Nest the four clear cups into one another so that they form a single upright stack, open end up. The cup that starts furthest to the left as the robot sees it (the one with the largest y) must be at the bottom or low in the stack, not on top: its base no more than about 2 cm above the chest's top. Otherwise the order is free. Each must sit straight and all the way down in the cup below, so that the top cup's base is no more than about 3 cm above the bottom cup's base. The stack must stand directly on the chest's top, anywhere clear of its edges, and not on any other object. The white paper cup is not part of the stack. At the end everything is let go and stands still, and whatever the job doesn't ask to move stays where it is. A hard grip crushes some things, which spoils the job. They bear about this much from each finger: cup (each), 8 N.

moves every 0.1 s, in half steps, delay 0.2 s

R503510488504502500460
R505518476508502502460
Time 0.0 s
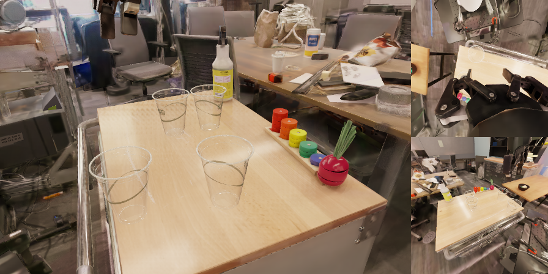C527 R468516358493596475439516577086e404423279

R510536453518506503460
R513546435526508505460
R510544431528508505465
R508546425534508504475
R504548428540510504484
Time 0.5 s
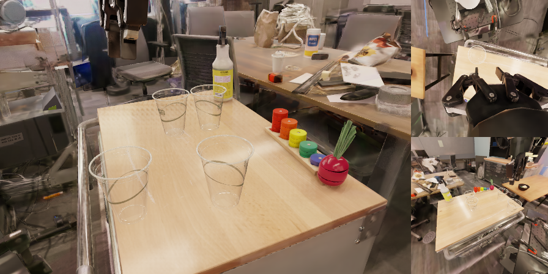C527 R470523351489598482442509581043e402424276

R503546436538510502494
R503550434540510502500
R503554436542510502500
R501550442538508502500
R501550448534508500500
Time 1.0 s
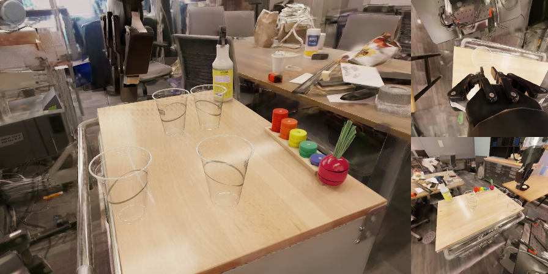C527 R473533340485599503448489585027e397424266

R500544458530508500500
R500538466526506499500
R501530472522504499500
R503524478520504499500
R503514486516502497500
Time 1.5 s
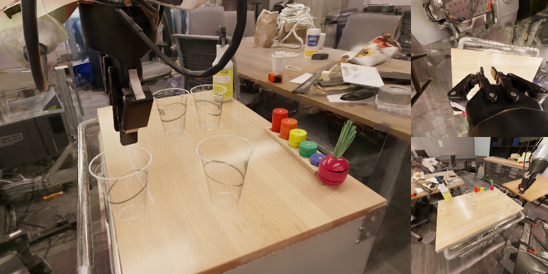C527 R473543331483597520453474584027e394426261

R503510488514502497500
R503510490512502497500
R503510490510502497500
R505512490510502497500
R505512490510502497500
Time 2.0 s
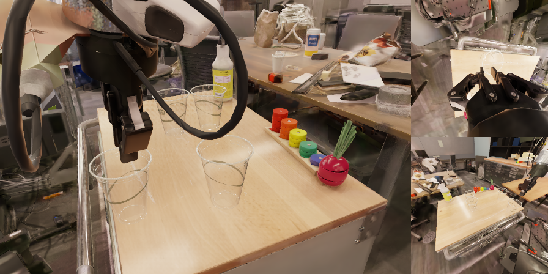C527 R473546328482595525455469584027e395426260

R505510490510500497500
R506506494508500496500
R506502496506500496500
R506500498506500496500
R506498500
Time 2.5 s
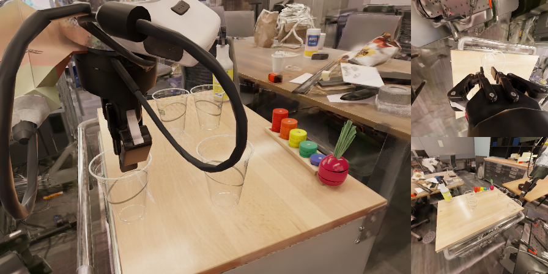C527 R473548327482594528455467583027e395426259

R506498500
R504498498
hold
hold
hold
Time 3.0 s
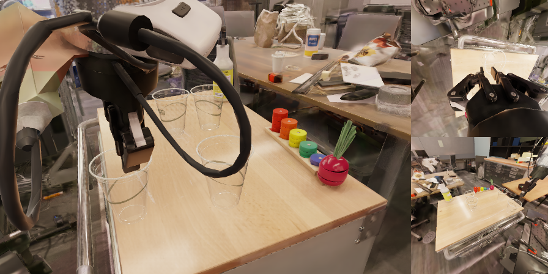C527 R474548327484594529454466582027e395426259

hold
hold
hold
hold
hold
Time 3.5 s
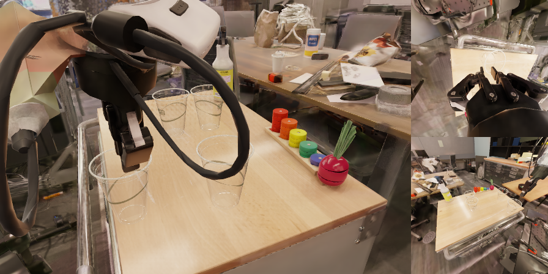C527 R474548327484594530454466582027e394426258

hold
R496516504
R493530510
R489550517
R485568523
R487572525
R489570525494498502500
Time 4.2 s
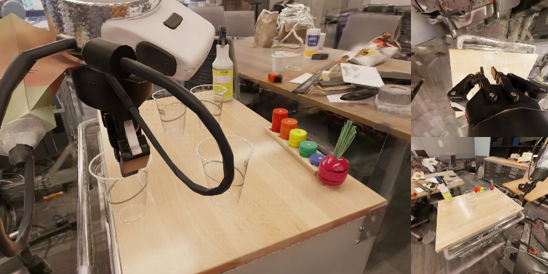C527 R473552328485594532455465582027e396426260

R497550516494498502480
R503532512496498502480
R504516508498498502483
R506508508498498502493
R507504510
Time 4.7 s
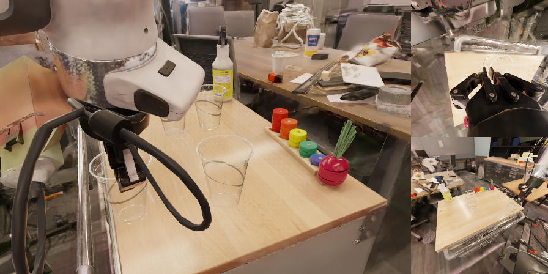C527 R471560330484594530455466583007e402424264

R507502510
R507502510
R506502508
R504502504
hold
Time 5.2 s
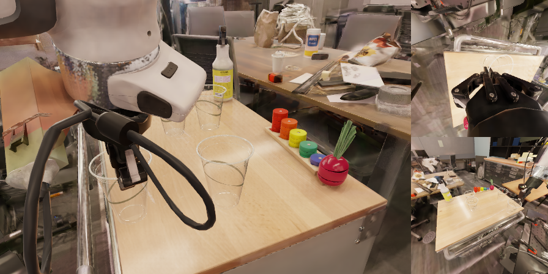C527 R471560331484594530455466582007e403424265

hold
R496498504508500504500
R493496510516500509500
R489496517523500511500
R485496519525498513500
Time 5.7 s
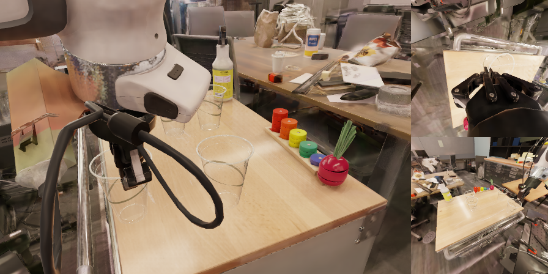C527 R472561332483593532456464582007e405424266

R481494523521498513500
R479492527519496513500
R478484531515496509500
R478478531512496507500
R483454529508496506500
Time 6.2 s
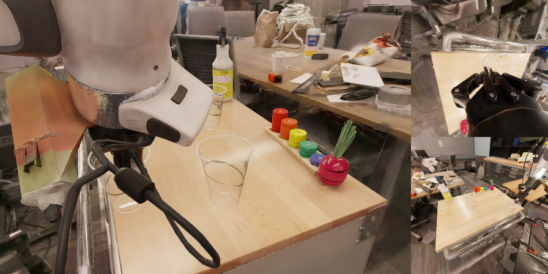C527 R470561336477587544459451577007e408424265

R487432527506496504500
R494396536502498502500
R496370544498500500500
R501358562496502498500
R504360574494502496500
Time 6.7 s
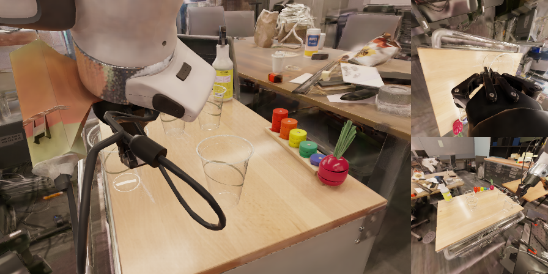C527 R470551343475585545458448574007e406425263

R506390576492502496500
R508420574488502499500
R508446574488500499500
R505470550488500501500
R509486556486500501500
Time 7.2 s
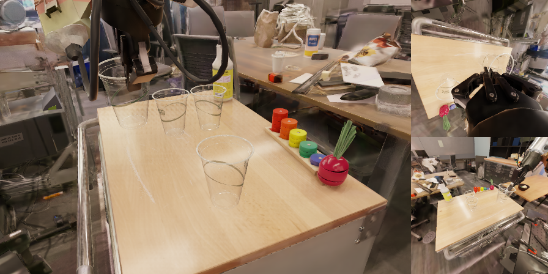C527 R472530359478586546457449575007e401425262

R513494563486500501500
R516494577486500501500
R513496563488500501500
R514500569488502499500
R516502575490502499500
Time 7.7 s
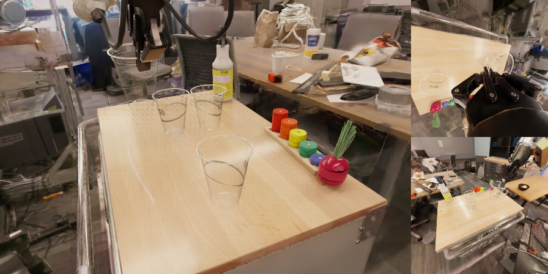C527 R474527371478588542456453576007e406424270

R519502587490502499500
R518502571492504498500
R520504575492504498500
R522504581492504498500
R523502589494504496500
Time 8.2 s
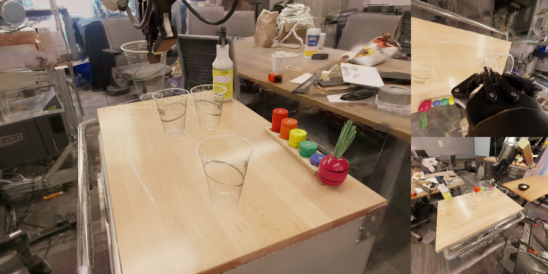C527 R476528384479590538455457578007e412424281

R520502575494504496500
R518502569494504498500
R517502559494504498500
R517500553496504498500
R514498547496504498500
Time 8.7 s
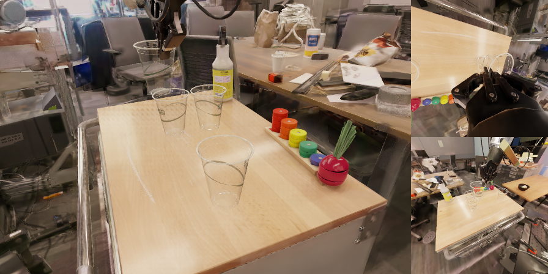C527 R479529398480591536455459579007e417426292

R512496539496504498500
R508496530496504498500
R505496524
R505494520
R505494518
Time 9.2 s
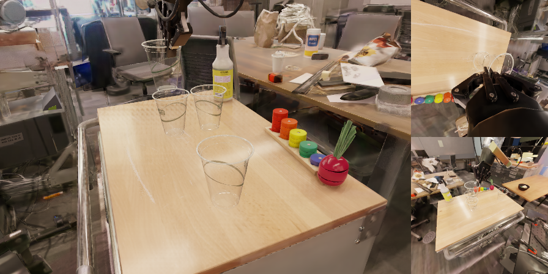C527 R481529405480591535454459579007e420428298

R505494518
R505494518496504500500
R503494512496504500500
R500494506
R498494502
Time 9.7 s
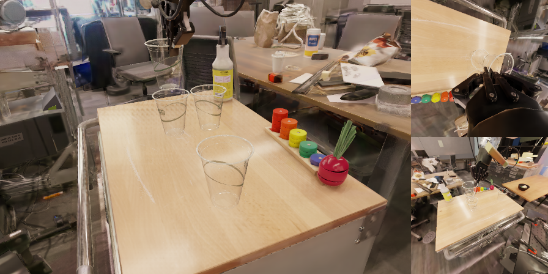C527 R482529409481591535455460579007e421429300

R498494498
R498492498
R496492498
R498494496
R498494494
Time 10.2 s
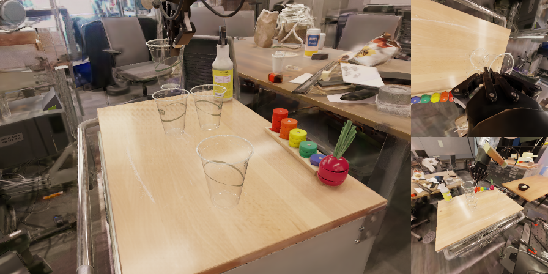C527 R482529409481592535455460580007e421429301

R500496492
R502496492
R500496492
R498496494
R496496498
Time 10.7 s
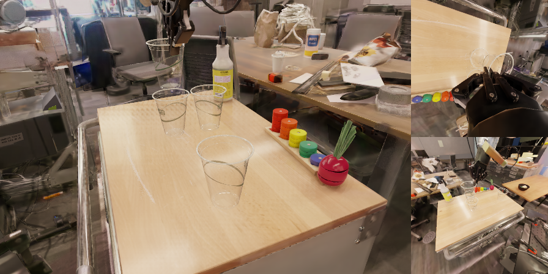C527 R482529409481592534456461581007e421429301

R496496498
R496498498
hold
hold
hold
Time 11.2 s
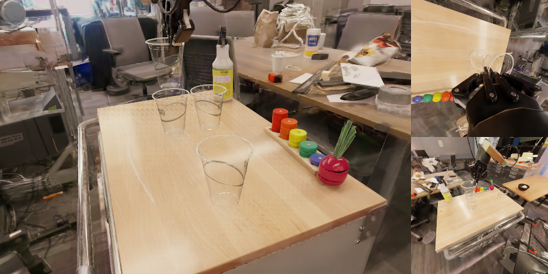C527 R482528409481592534456461581007e421429301

hold
R500516498
R500530498
R500558498
R502578502504500500500
R506578506506500498500
R511578509506498498500
R511568511506498496500
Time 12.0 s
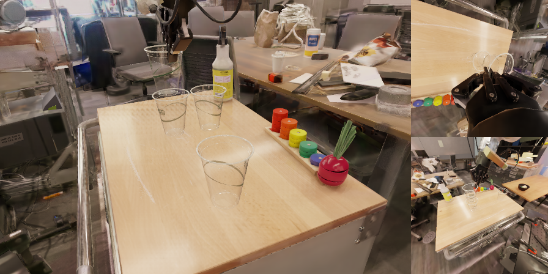C527 R481535407480592533457461581007e422430302

R511558513506500496500
R511550513508500496500
R511544511508500498500
R511538509506500498500
R513532509506500496500
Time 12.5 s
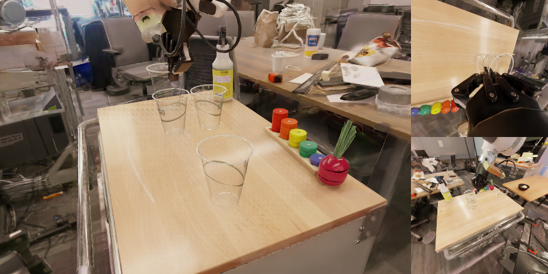C527 R481545408480592533456461581007e424431305

R511530509506500496500
R509530512506500496500
R509532510506500496500
R511530509506500496500
R511526509506500496500
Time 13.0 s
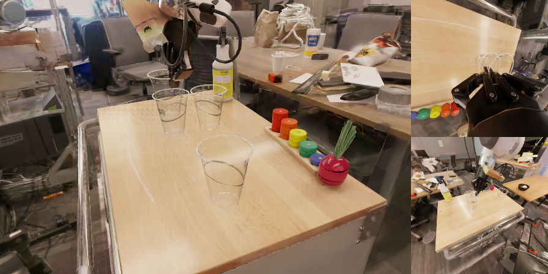C527 R481548408479592533456461581007e425432307

R511520509506500496500
R511516509506500496521
R511514509506500496521
R511514509506500496518
R508514506504500498508
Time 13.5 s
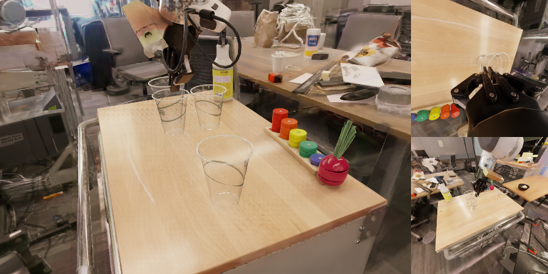C527 R481549408480592534456461581019e426433308

R506512504
R504506502
hold
R500496502
R500496502
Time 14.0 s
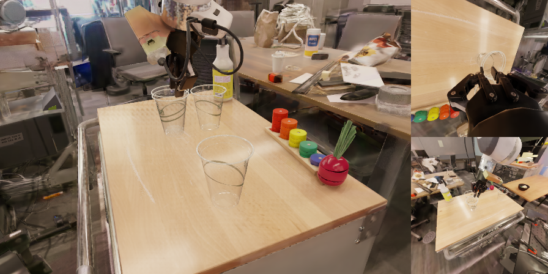C527 R482552408481592535455460580027e426433309

R500496502
R500496502
R500496502
R500496502
R500496500
R500496500
R500496500
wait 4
R498482498
R498468498
R509448472
R519434443
R530448414
R535468394494500500500
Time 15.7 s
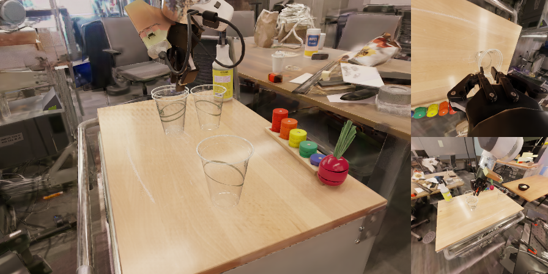C527 R484546408481591537455459579027e425432306

R530490384492500500500
R515504405492498500500
R513508407492496500500
R513508407494496498500
R521508397494496498500
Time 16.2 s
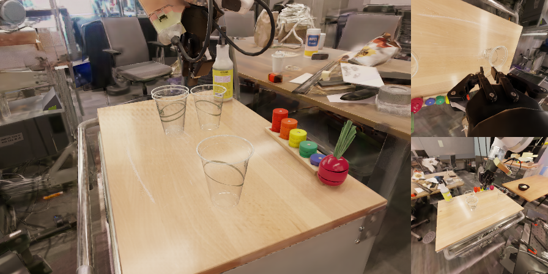C527 R492541393482591537457459581027e424429298

R513506411494496500500
R515504407494496500500
R517504405494494500500
R521504399492494498500
R514504413494496500500
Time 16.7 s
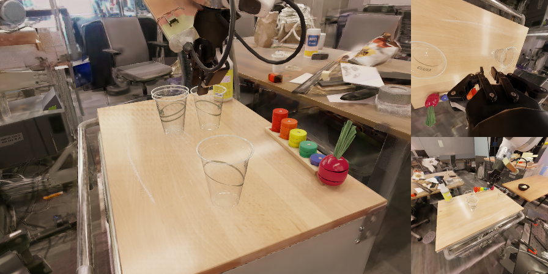C527 R498542380483592535457461581027e423428294

R514504413494496500500
R515506409494496500500
R521508401494496500500
R514506415494496500500
R516508413494496500500
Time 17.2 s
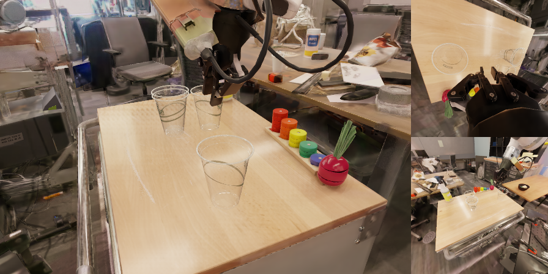C527 R504542365484593534456463582027e423427290

R515510411494496500500
R519514403494496500500
R514512417494496500500
R510514423494496500500
R506514432496494500500
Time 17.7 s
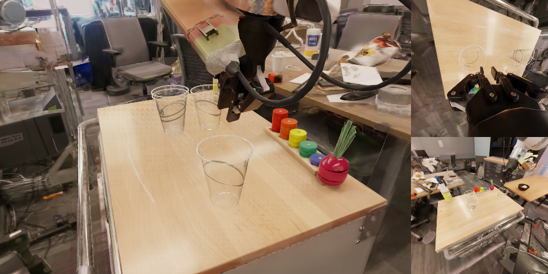C527 R510544351485593532456464583027e424427287

R505514438496494502500
R503514442496496502500
R503514450494496502500
R500514460494496502500
R498514466494496502500
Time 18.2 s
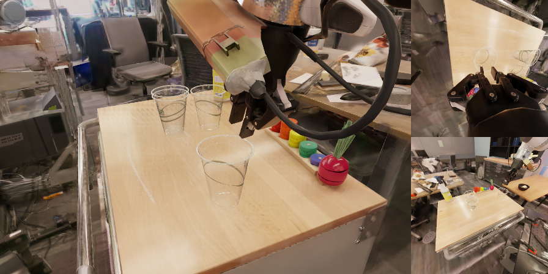C527 R514545342485593532456464582027e425427286

R498514468494496502500
R498516466494496502500
R500516466494496502500
R500518464494496502500
R498516470494496502500
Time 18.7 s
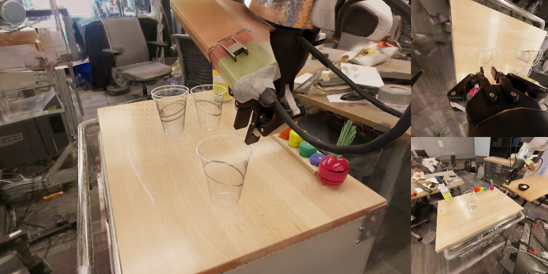C527 R515546338485594532456465583027e425427285

R497516474496494502500
R495514480496494502500
R493514482496496502500
R493512484494496502500
R493512484494496502500
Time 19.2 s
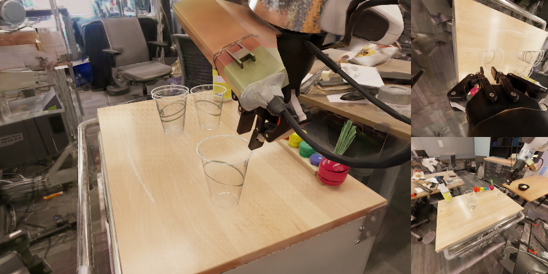C527 R515546336485594532455465582027e425427285

R495510486
R498508492
R498504498
hold
R498498504
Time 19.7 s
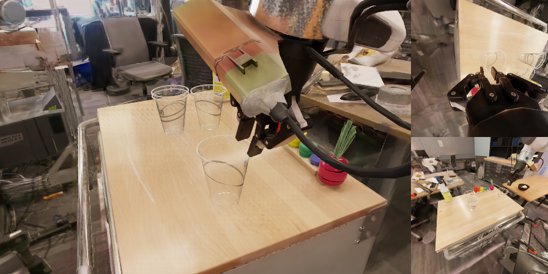C527 R515548334484594529455466582027e426427285

hold
hold
hold
hold
R498512504
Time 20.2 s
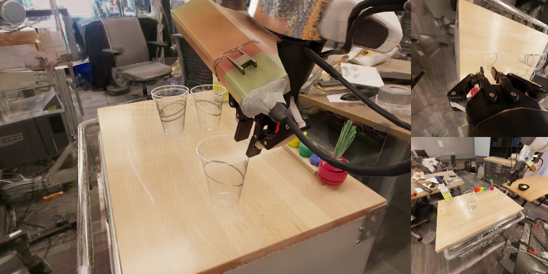C527 R514548334484594529454467582027e426427286

R495526510
R489548517
R487568523
R491574526
R495572526
R501550520504502496479
R505530516504502496479
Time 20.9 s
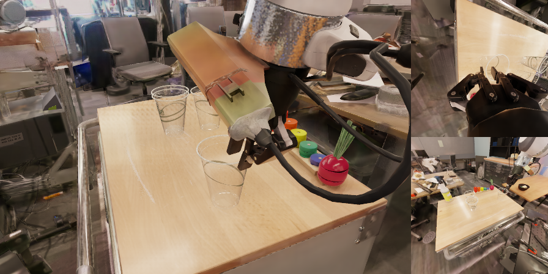C527 R511557337482594528454467582027e428428288

R507514512504504496482
R509506510504504496493
R509504510506504496500
R509504510504504496500
R504504508
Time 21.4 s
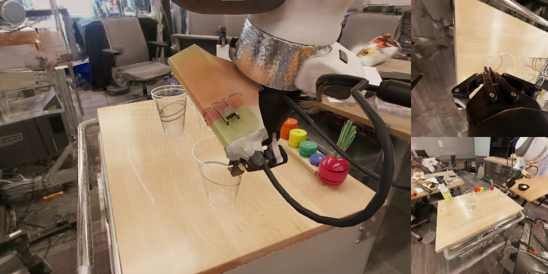C527 R511560338482594528455467583007e431429291

R502504504
R500504500
R500504496
R500502496
R498500502508500504500
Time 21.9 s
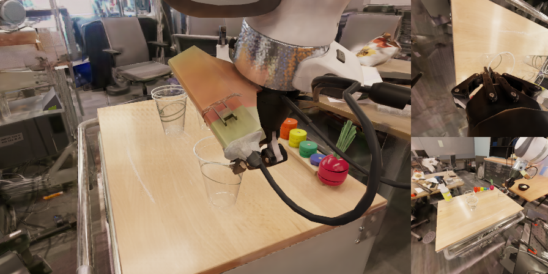C527 R512561339484594529455466583007e431429291

R495498510516498509500
R491496516523498513500
R485496519523498515500
R485492525521498515500
R486490533519496513500
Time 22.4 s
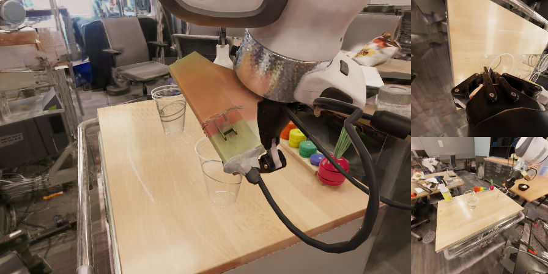C527 R511561340481591538457458580007e432430291

R486480539515496511500
R486472541511496509500
R490450537506496508500
R492428530504496506500
R488392535
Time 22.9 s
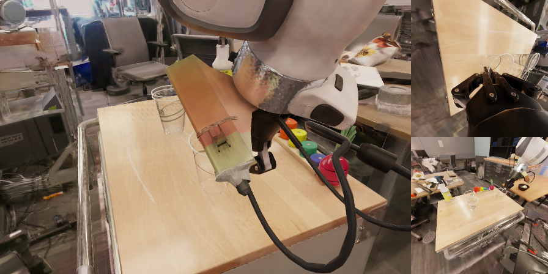C527 R508560345477586545458450576007e432429290

R480362539498500504500
R469348556494500502500
R457344568492500502500
R446362587490500501500
R439384599488500501500
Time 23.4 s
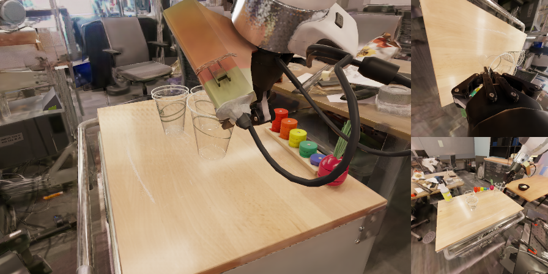C527 R507541353478586546457449575007e425427286

R441420597486502503500
R447448591486502503500
R456466584486502503500
R475480555488502501500
R479488557488502499500
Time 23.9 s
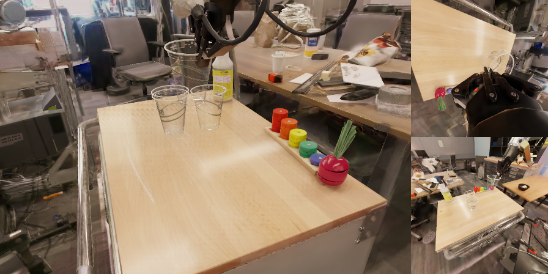C527 R496526372478588543456452576007e417425284

R479494565488504499500
R476498579488504499500
R483500565490504499500
R482502569490502499500
R482502573490502499500
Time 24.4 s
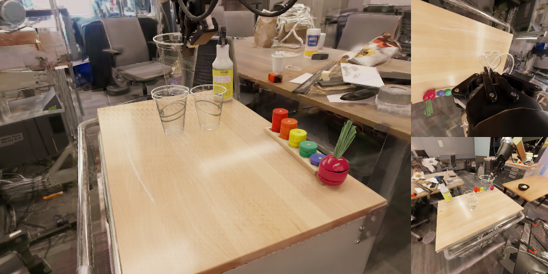C527 R490525384479589540456455577007e417425287

R478502581488502499500
R484500569490504499500
R487500565490504499500
R491500557492504498500
R493498550492504498500
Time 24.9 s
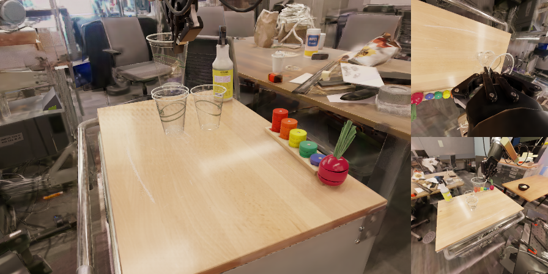C527 R485526396479590538455457578007e419426292

R494498546492504498500
R494498540492502498500
R498498534492502498500
R500498530492504498500
R501498526492504498500
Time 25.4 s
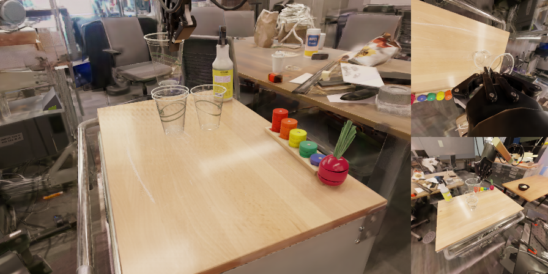C527 R482526403480591537455458579007e420427295

R499498526494504498500
R497498526494504498500
R497498526494502498500
R499498520494502498500
R503496516494502498500
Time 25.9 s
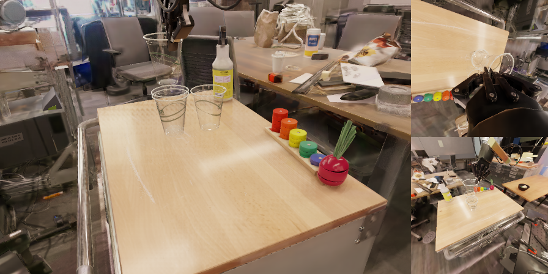C527 R481526407480591536455459579007e420428297

R505496512494504498500
R507496510494504498500
R504496508494504498500
R504496508494504498500
R502496508494502498500
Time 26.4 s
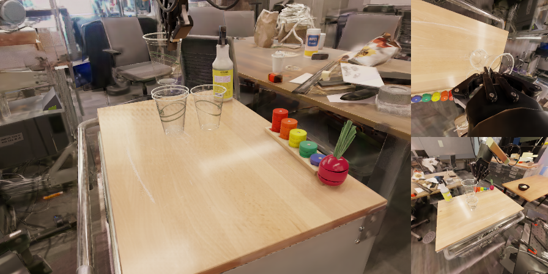C527 R481526408481591536455459579007e421428298

R502498506
hold
R502502496
R502500494
R500500494
